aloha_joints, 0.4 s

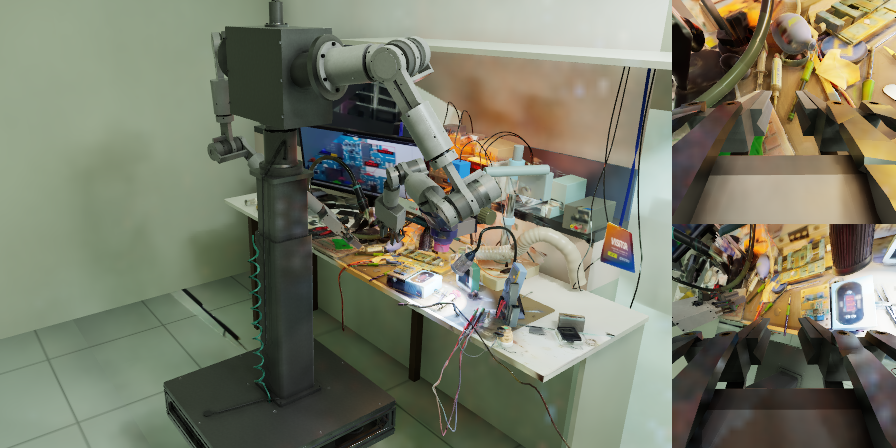R joints 100 -64 -133 -114 15 56 63, 352 -160 199, 41 49 -77, 24 -87 -42, 33. L joints 84 97 -29 -59 50 51 -86, 461 150 54, 68 -16 -71, -36 -92 -13, 27. Torso joints 176. Base. Camera -860 -1522 907, 55 76 -34, 81 -59 0
[1.469, 1.684, -0.502, -1.037, 0.871, 0.898, -1.496, 0.36, 1.739, -1.121, -2.328, -1.984, 0.267, 0.976, 1.104, 0.44, 0.176, 0.000, 0.000, 0.000]

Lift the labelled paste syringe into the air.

[1.419, 1.659, -0.494, -0.995, 0.862, 0.863, -1.509, 0.40, 1.739, -1.121, -2.327, -1.984, 0.267, 0.976, 1.104, 0.47, 0.176, 0.000, 0.000, -0.001]
